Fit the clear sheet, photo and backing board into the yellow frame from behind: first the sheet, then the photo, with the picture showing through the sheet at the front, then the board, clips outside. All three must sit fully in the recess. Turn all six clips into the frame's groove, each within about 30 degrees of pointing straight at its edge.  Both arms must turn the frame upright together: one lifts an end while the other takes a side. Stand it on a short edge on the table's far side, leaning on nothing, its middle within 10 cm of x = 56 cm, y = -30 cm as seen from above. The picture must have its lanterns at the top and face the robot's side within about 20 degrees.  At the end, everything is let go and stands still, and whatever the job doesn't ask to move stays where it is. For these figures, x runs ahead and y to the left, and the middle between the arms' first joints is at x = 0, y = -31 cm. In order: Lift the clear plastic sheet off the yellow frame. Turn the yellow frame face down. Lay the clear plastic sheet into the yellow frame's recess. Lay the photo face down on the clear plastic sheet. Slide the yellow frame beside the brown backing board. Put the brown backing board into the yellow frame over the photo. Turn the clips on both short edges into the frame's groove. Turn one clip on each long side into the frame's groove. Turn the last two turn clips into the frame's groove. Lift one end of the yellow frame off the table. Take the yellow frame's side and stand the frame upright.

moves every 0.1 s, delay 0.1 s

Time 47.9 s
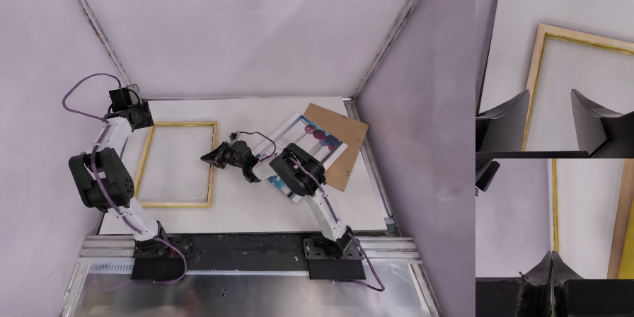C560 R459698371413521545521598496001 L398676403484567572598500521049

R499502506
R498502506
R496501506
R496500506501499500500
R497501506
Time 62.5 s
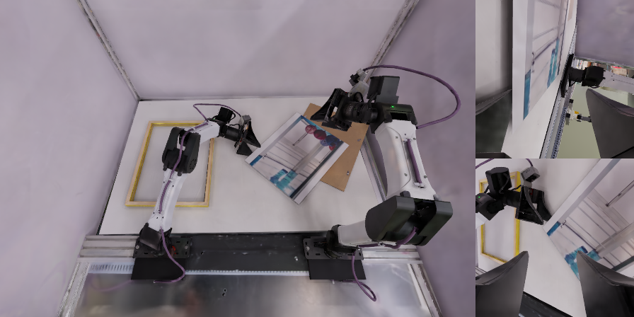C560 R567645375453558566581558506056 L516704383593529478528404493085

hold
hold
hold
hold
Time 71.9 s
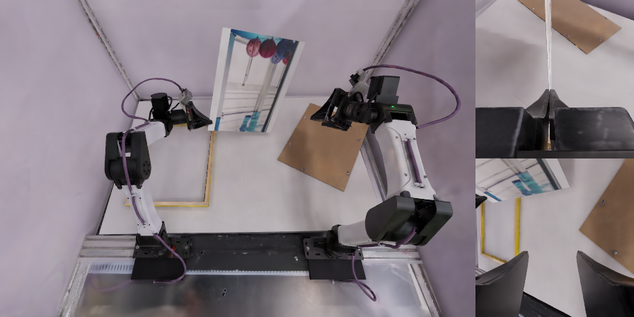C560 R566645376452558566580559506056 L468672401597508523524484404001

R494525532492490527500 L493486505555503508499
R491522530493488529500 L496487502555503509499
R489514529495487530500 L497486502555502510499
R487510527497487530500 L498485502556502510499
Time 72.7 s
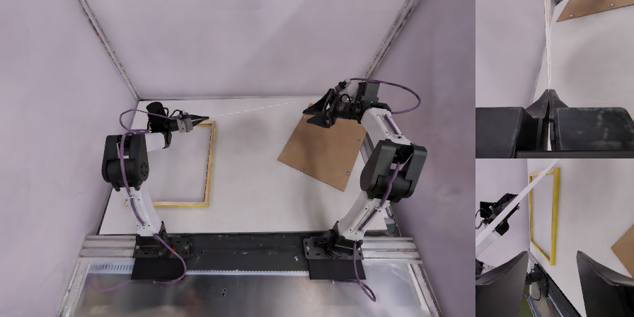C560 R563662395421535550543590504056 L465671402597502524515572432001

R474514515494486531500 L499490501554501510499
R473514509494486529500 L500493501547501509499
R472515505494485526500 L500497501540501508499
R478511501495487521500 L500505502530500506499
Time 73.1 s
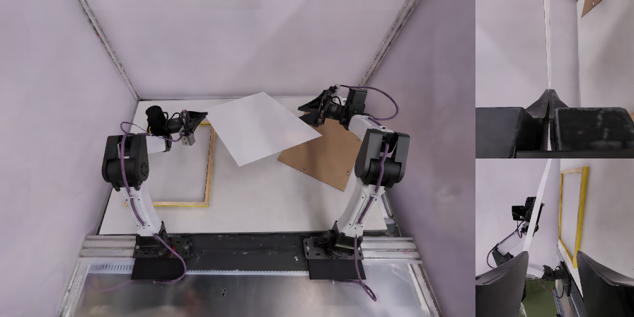C560 R558667402411514543516599502056 L465667402597499523507596474001

R484507498497489516500 L499510502522500505499
R490503493498492510500 L499513501514500504499
R493502490498494506500 L499513501509500503499
R495503490498495503500 L499512501504499501499
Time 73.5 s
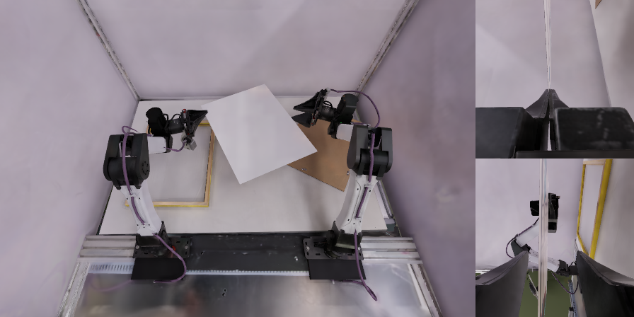C560 R554668405407501537501600501056 L465666402598498522502600499001

R496507491497496502500 L500513502
R496512493495497501500 L500514502
R496514494494498501500 L499515503497499500499
R496515495494498501500 L499514502496499500499
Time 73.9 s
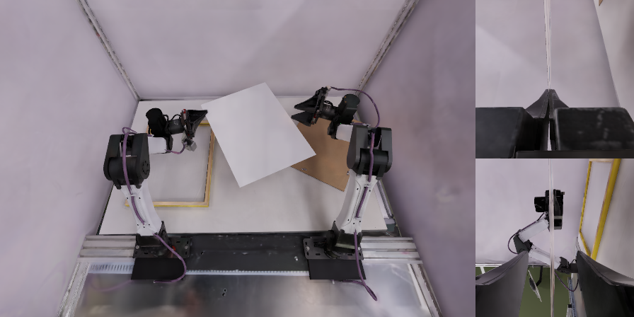C560 R553666404406498535500600504056 L465666402598498521501600504001

R497512497495499501500 L499509502
R499508499497499500500 L500504501
R500503500
hold
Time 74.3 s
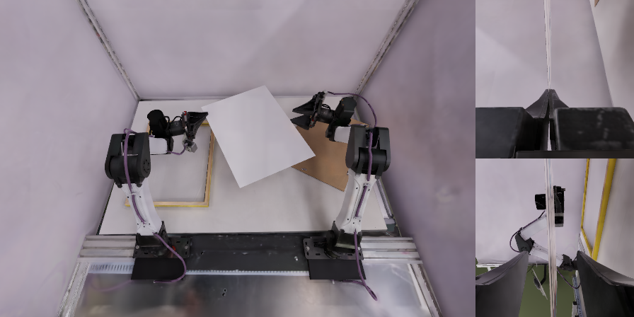C560 R552670403406499533499600498056 L465669402598498521501600502001

hold
hold
R501498501
R501497501
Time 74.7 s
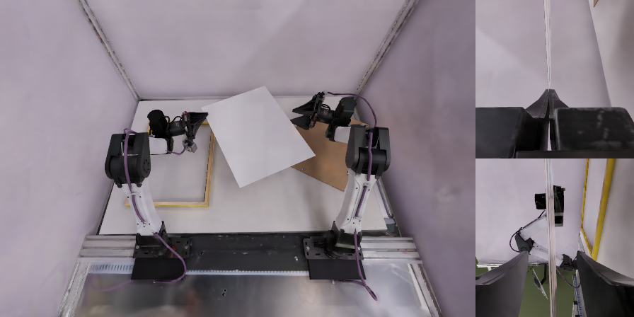C560 R552670402406500533499600498056 L465669402598498522501600501001

R501497501
R501496500
R501496500
R501496500
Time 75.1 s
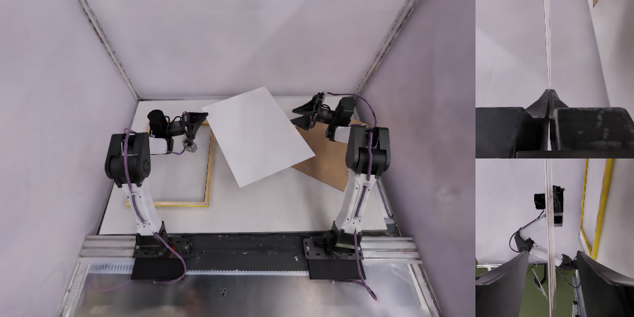C560 R552671403406500533499600498056 L465669402598499522501600501001

R500496500
R500496500
R501496500
R501496500
R501496501
R500496500
R500496500
R500496500
R492495505
R484493510502499500500
R478494512
R474498512
R477506511497501501500
R486511511496503501500
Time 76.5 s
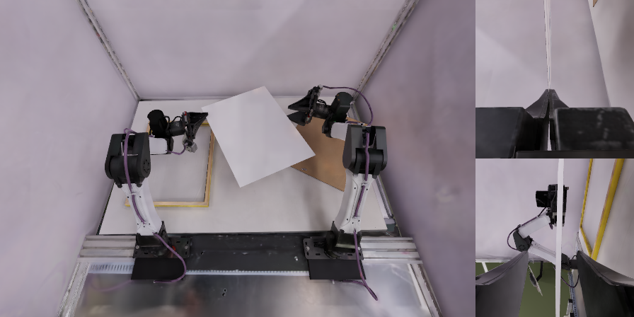C560 R546666404404499529500600503056 L465669402598499522501600501001

R491512512496504500500
R493513512495504500500
R491514512495504500500
R488513511496503501500
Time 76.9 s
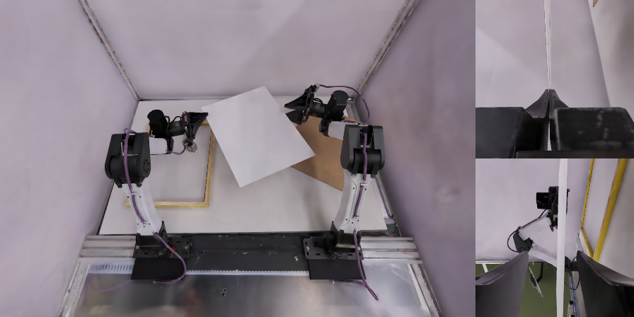C560 R544665405405499530500600503056 L465669402598499522501600501001

R487514511496503501500
R488514511496503501500
R492515510496503501500
R495517510495503500500
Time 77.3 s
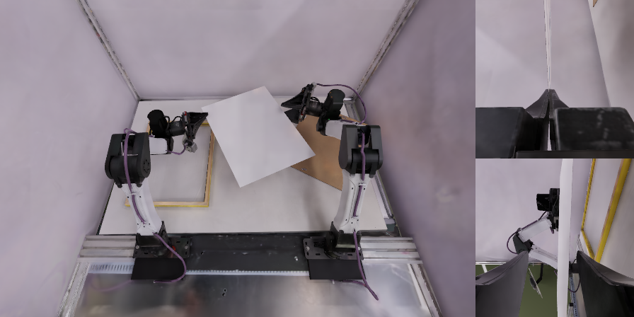C560 R540664406405499530500600504056 L465669402598499522501600501001

R497518509495503500500
R498518509495503500500
R498518508495503501500
R498517508496502501500
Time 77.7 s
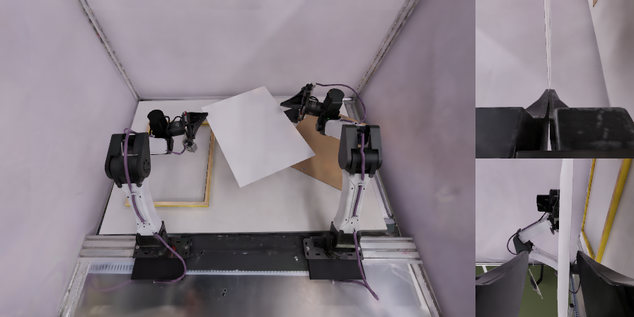C560 R540664406405499530500600503056 L465669402598499522501600501001

R498516507496502500500
R498510504
R499501502
R500497500
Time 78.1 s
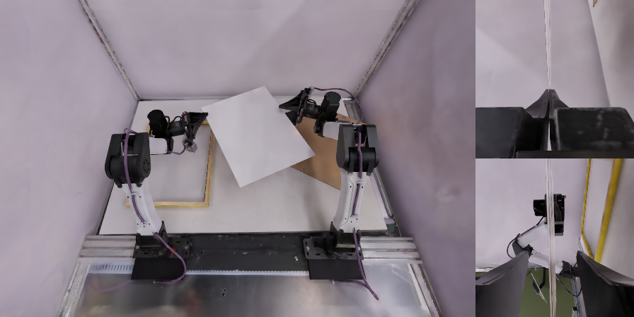C560 R539670408405500532500600498056 L465669402598499522501600501001

R500497500
R500497499
R500497499
R500498499
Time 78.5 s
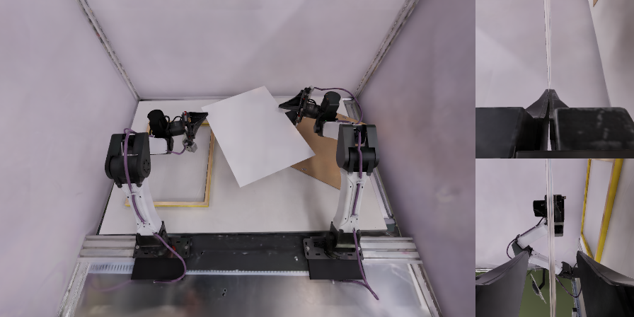C560 R539669408405500532500600499056 L465669402598499522501600501001

R500498499
R500497499
R500497499
R500497499
R500497499
R500497499
R500497499
R500497499
R500497499
R501497499
R500497499
R500497499
R500497500501500501460
